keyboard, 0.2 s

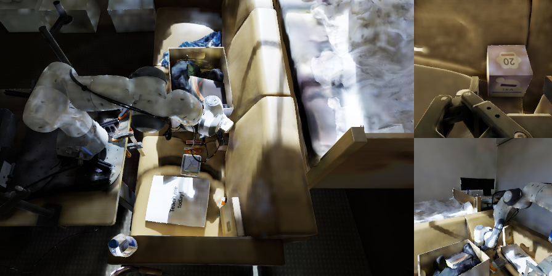R 74 1319 669, 15 99 -6, -14 8 99, 76. Camera 1063, 0 89 46, 100 0 0

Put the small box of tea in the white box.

> d3 f12 x1
